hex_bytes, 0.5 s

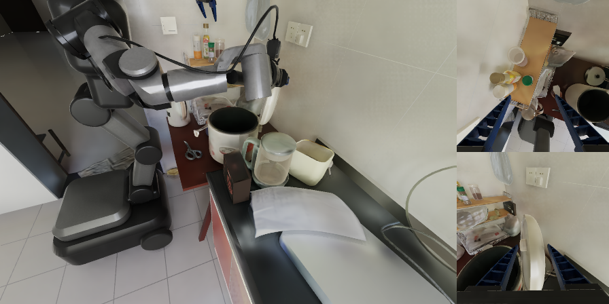R 178 250 695, 38 36 85, 92 -9 -37, 62. L -98 104 1221, 23 93 29, 64 8 -76, 89. Camera 695, 1 66 75, 100 -2 0

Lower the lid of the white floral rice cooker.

79857C73F86992255D6628008008008008008001CA
